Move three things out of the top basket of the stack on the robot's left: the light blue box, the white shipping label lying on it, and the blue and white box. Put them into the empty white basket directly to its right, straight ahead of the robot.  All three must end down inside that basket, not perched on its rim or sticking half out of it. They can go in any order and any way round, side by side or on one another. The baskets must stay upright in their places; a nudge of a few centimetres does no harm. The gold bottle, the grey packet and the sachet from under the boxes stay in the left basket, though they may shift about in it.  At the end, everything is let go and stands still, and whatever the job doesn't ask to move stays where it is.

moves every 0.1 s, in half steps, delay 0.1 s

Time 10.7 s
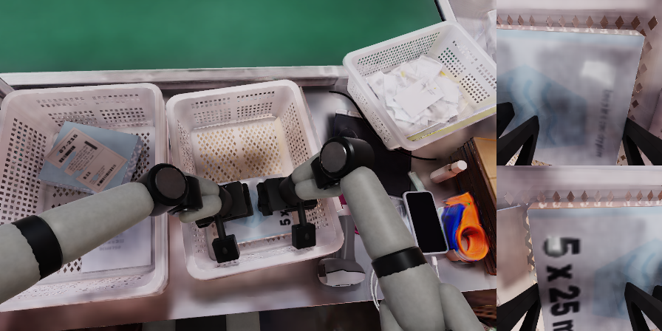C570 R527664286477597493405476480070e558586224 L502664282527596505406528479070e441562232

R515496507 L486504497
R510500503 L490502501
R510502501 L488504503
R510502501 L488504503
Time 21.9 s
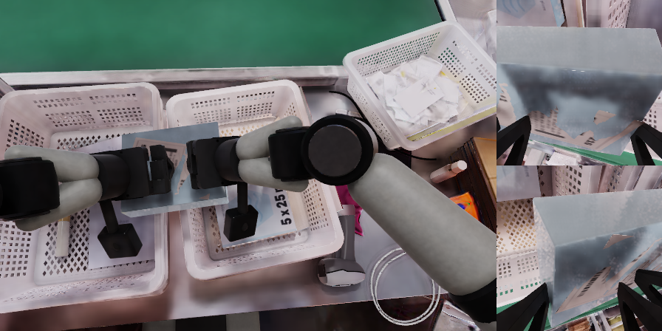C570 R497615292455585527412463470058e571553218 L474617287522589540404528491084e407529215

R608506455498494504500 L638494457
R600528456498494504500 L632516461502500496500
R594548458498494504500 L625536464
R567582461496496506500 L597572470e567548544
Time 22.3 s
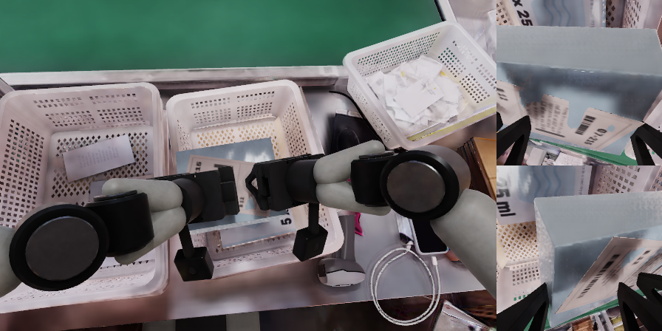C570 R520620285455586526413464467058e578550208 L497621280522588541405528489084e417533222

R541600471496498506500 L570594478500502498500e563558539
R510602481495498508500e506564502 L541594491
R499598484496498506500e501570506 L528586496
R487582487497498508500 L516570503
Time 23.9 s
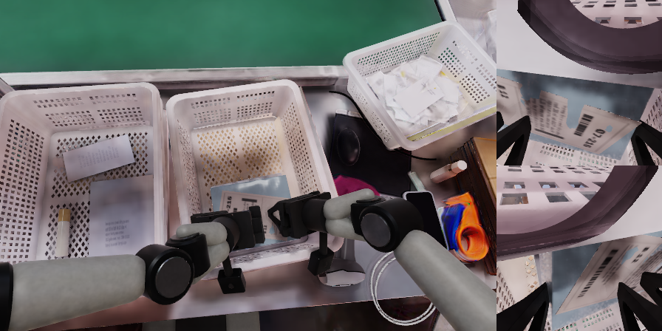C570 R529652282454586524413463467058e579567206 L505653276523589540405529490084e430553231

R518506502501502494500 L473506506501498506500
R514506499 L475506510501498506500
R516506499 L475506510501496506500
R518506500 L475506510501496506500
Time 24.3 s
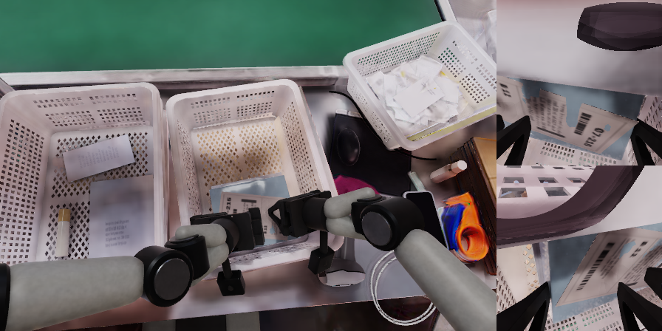C570 R529652282454586524413463467057e579568206 L504653275522589540405529490084e429553231

R516506501 L475506510501496506500
R514506501 L481506508
R512506501 L485506507
R510504499 L490504503
R508502501 L494502501
R506502501 L496502502
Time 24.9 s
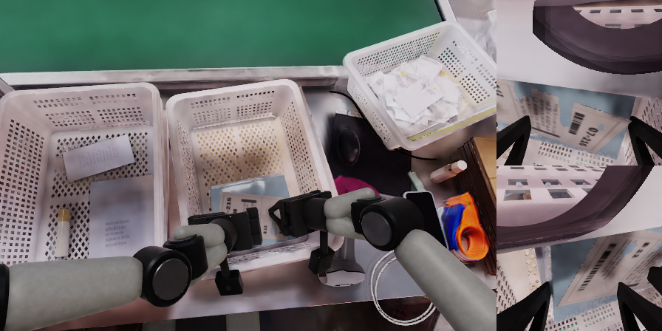C570 R529653282455586524413464467057e579568206 L503654276521589540404527489084e429553231

hold
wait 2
R502496502502502494500 L498498502500498504500
R504494502503506488500 L496494502499498508500
R500480498501504490500 L500480502499498506500
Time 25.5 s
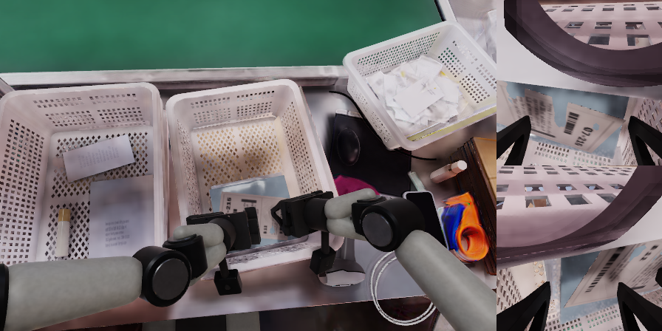C570 R531653283461588526410469469057e580567206 L502654276518590541404525488084e429552230

R494466499 L502468500
R494458498 L506456497
R497454494 L508448499
R497438494 L504434500
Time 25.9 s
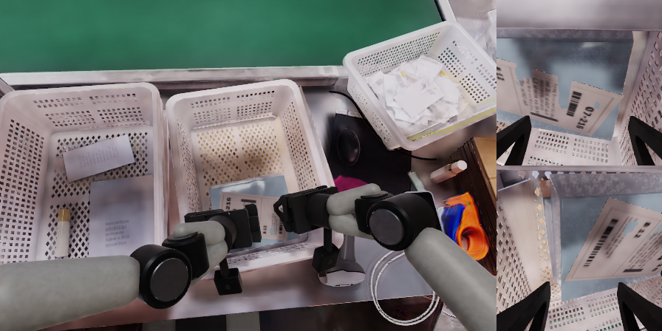C570 R531645283462588528409471469057e581561205 L501647276516590541403523488084e429546229

R496426496 L504422496
R499414486 L507408487
R498406476 L504404478
R503422466 L505420466e492432473
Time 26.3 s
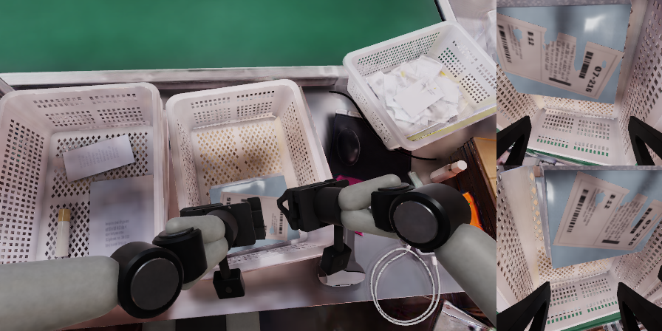C570 R530629281462588528410470469057e582552202 L502631274516590540404523487084e426536226

R505440460 L505436464e498442476
R503464462 L509456469
R499476468 L506470474
R495486484 L503484486
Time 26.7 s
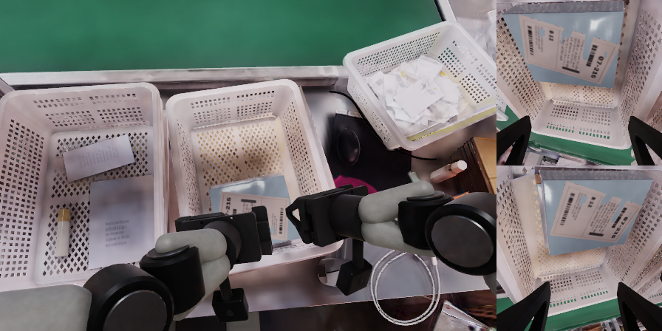C570 R532620275463589527409472469057e583542196 L502622268516590540403523488084e425528223

R493494489 L502492494
R492500495 L504496498
R490500495 L504496496
R490500495 L504496496
R490500495 L504496496
R492500495 L504496496
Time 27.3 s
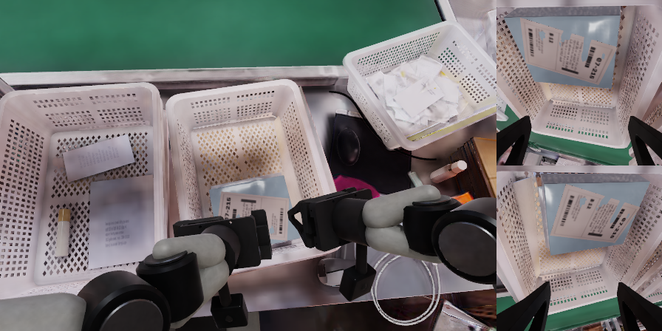C570 R532620274463589527409472469057e583540195 L502622267516590540403523488084e424527222

R494500498 L504496498
hold
hold
hold
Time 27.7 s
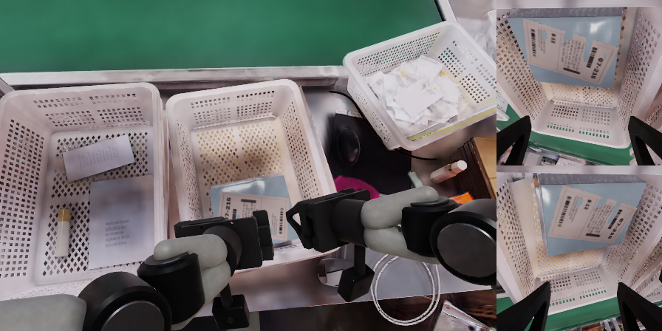C570 R532620274463589527409471469057e583540195 L503621267516590540403523488084e424527222

hold
hold
hold
hold
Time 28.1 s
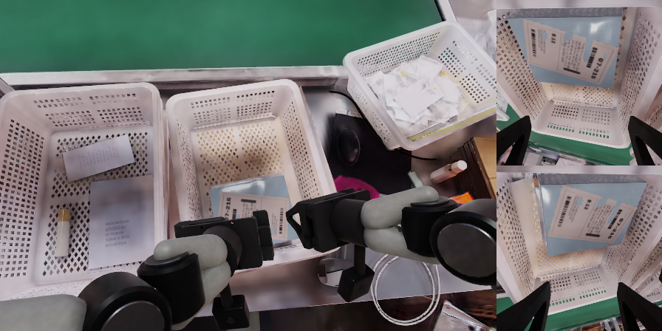C570 R532620274463589527409471469057e583540195 L503621267516590540403523488084e424527222

hold
hold
hold
hold
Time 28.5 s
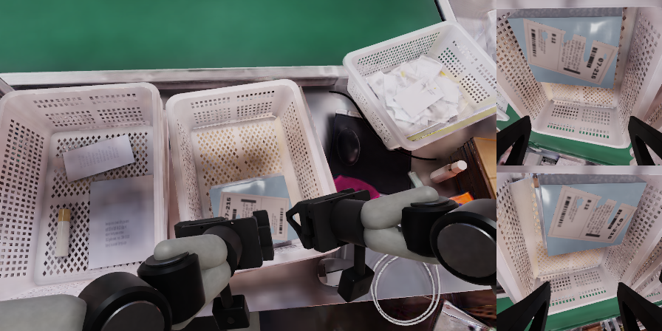C570 R532620274463589527409471469057e583540195 L503621267516590540403523488084e424527222

hold
hold
hold
hold
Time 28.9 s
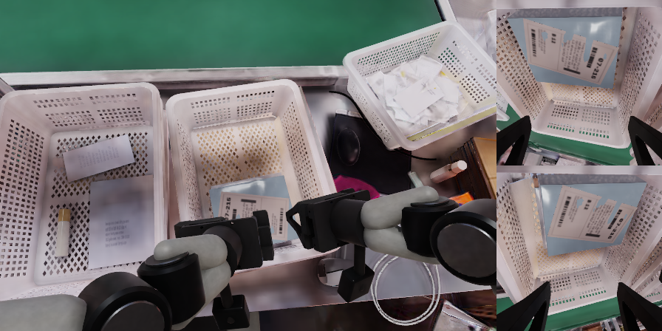C570 R532620274463589527409471469057e583540195 L503621267516590540403523488084e424527222

done
